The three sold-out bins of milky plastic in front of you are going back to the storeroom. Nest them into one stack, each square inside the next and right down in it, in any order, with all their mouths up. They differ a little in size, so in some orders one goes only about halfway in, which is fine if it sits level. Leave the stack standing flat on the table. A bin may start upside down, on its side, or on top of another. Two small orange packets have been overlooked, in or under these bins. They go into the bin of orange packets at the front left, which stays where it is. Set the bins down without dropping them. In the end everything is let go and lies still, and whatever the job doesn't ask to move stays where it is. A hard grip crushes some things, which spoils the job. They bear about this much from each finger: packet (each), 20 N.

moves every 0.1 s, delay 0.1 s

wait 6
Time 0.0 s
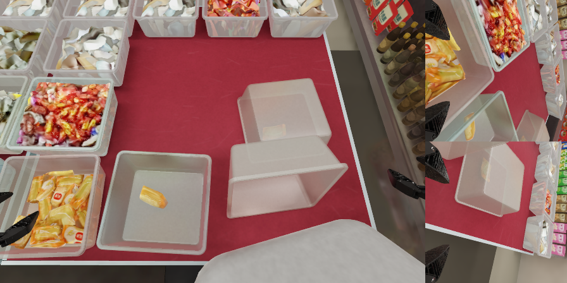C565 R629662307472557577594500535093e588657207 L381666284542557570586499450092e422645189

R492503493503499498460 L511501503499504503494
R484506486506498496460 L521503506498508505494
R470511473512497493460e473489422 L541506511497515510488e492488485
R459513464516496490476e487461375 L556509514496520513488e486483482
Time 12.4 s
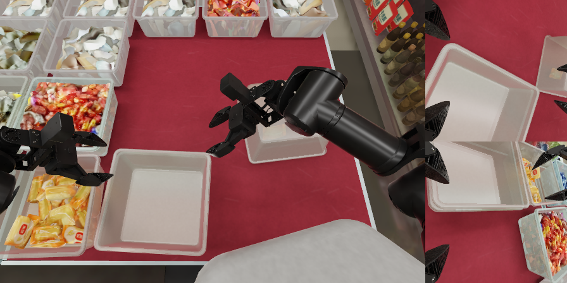C565 R498668326430571492509519598092e601613274 L434668311556580521536498407092e386607215

R571504505503502500500e544503470 L574503509502495493500
R569503505503503500500 L575504508502495493500
R571505505503504500500 L577505508503496493500
R571505506503504500500 L579505508503496494500
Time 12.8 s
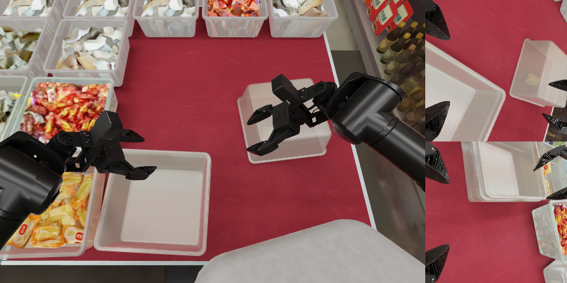C565 R531670330430571499513514598092e621612261 L466670317561573531547498412092e393619224

R572507505503506499500 L579505508503496494500
R572508506503507499500e524500467 L579504508504497493500
R572509505503507500500e520502468 L578506507503496494500
R571510505504508500500 L578508507503496495500
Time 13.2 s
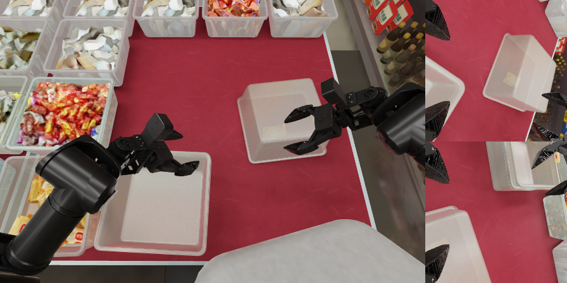C565 R556673332431572507519510598092e631610250 L491674322562568539554499416092e408635232

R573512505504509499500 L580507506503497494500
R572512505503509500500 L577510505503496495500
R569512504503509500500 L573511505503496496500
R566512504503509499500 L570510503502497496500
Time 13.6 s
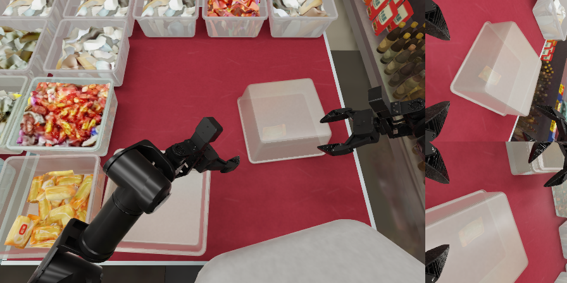C565 R589678335433571521532503595092e638609239 L523678328562562548561501421092e432649238

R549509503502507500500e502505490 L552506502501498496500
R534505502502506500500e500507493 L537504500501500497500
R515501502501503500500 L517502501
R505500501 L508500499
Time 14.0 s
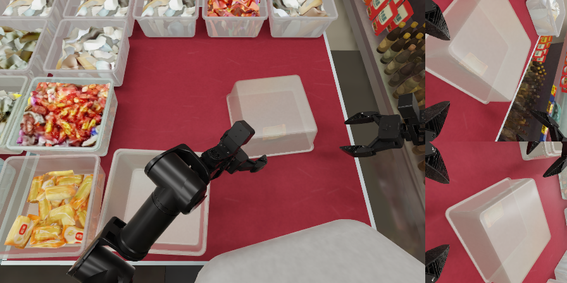C565 R603681336435571527539500592092e639609236 L538681329563559551563500422092e444653239

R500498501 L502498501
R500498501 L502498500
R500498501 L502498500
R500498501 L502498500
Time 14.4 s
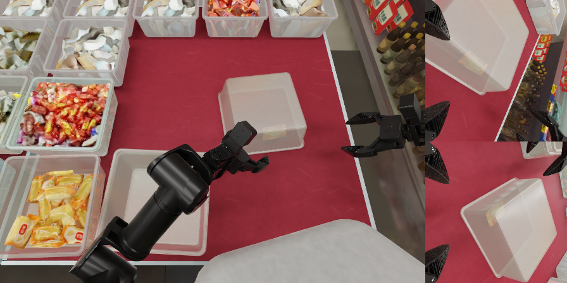C565 R604681336435571527539500592092e639609236 L538681329563559551563500422092e445653239

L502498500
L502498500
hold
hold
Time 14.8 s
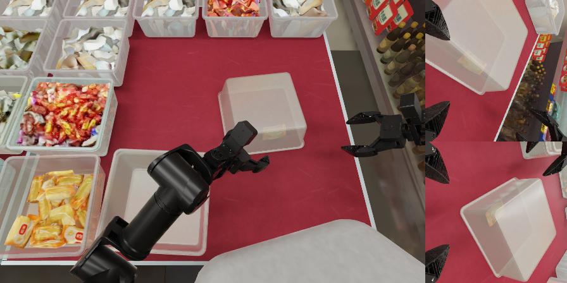C565 R604681336435571527539500592092e639609237 L539680329563559551563500422092e445653240

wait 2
R493499504499499498500 L493498503499500503500
R486499507497498495500 L486497507497500507500
R471498511496497491500 L475493513494500511500
R463499514495498488500 L466492517491500515500
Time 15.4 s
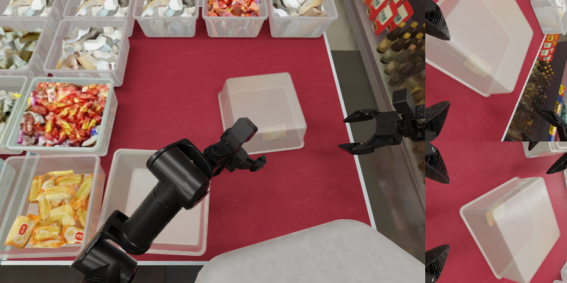C565 R599681338441577523539502592092e637610240 L533681329557568546562501421092e444649247

R460497513496498488500 L463494518490500516500
R464498510497500489500 L466497514489501515500
R477499506499500493500 L468503512491500513500
R486499502 L472506509492500510500e485462532
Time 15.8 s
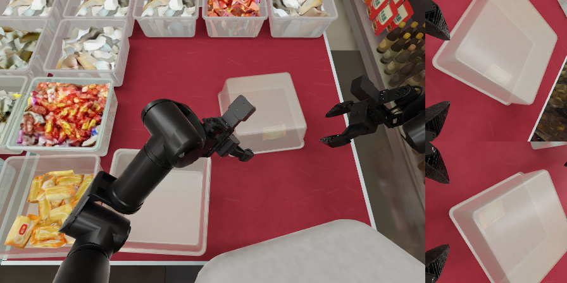C565 R586681342452586519538500592092e633610247 L522680333544583533560500420092e442637263

R498502500 L484504506496500505500
R499502499 L493503503
L499502500
hold
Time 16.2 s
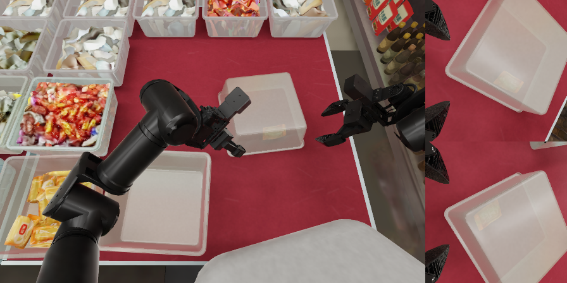C565 R585681342453586519538500592092e632611249 L518681334541586530560500420092e438629269

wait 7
R499508500 L501508500
R498516500 L502516500
R495532498 L503533499
R493543498 L505545498
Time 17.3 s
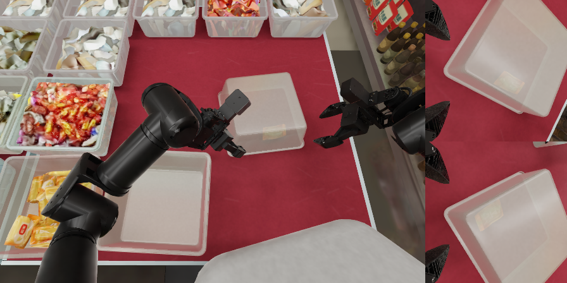C565 R585685343454586520538499592092e631613249 L519685335541586531560500420092e438630269

R491549496 L507551496e500504497
R490548497 L508550496e505504498
R487536497 L509538498
R485526496e487517501 L514527498
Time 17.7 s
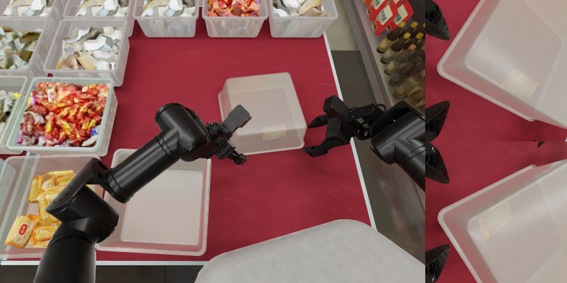C565 R580705342454586519538500592092e626620250 L522705335540586531560500420092e439632267

R486512498e491512500 L516513499
R488504498499501501500 L512506498
R491497495 L508499495
R490494491500500501500 L507495490
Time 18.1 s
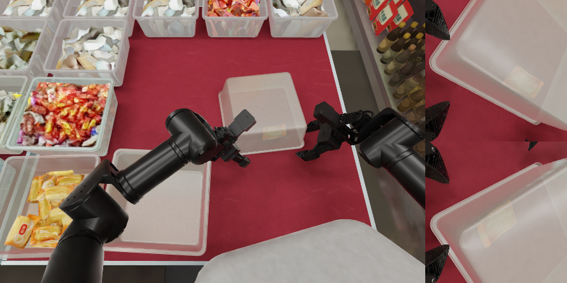C565 R578709341455587520540500592093e624623249 L526709336539587531561501421093e442633267

R490489483 L506490482499502499500
R489485478501500502500 L505485478
R489481472501501502500 L505481474500503498500
R489479468 L504479471500504498500
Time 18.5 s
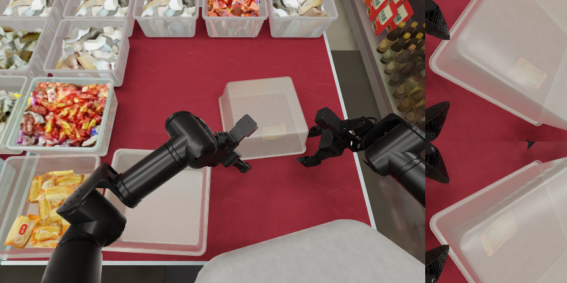C565 R578704332456587521543499590093e630620242 L525705327539588529559500419093e440635265

R488476465500501502500 L503475470501503498500
R488475464e517489472 L504473469501503498500e487501494
R488473463500501502500e516487472 L504471469500504498500e488498497
R487471464501502503500 L502470473501504498500
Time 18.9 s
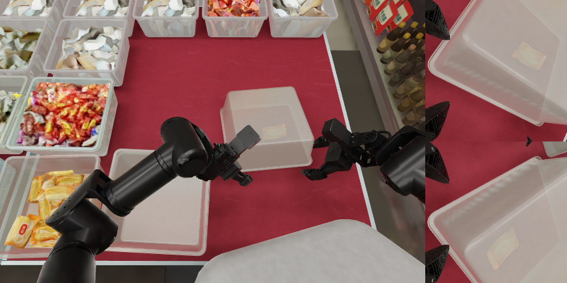C565 R577697320457588523546499589093e637615233 L525697316540588527556500417093e436637262

R488467467501501502500 L504466475501504498500
R489466469500501502500 L504465476500504498500
R491463478 L506461485500503497500e497489511
R491461483500500502500 L506459491500503497500e491477519
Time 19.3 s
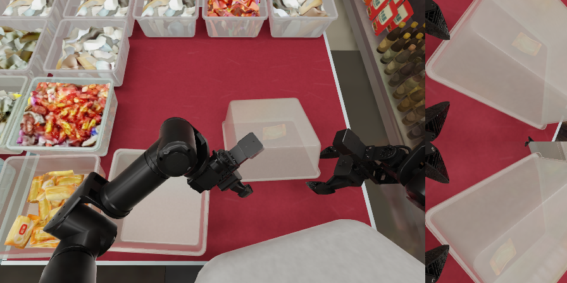C565 R576685307458587525550499587093e643606225 L524685305541588525552500414093e435636261

R489460497500501502500 L504460505
R490460508e497506508 L504463514501502499500
R490462524502499503500 L504467526
R491466533503499503500 L505471531e501463526
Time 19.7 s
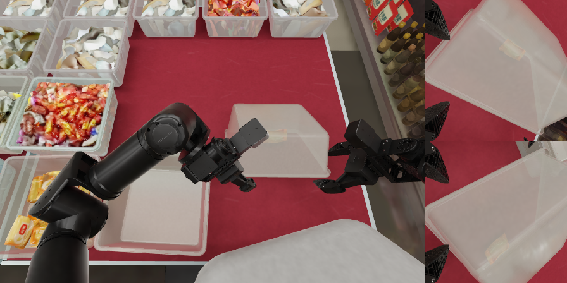C565 R576671307459588525552500585093e644602226 L524671308543587524550500413093e434626269

R492473538 L507474536e503463524
R490477539501498502500 L504477540
R492482540 L506482539
R493485542 L507484539
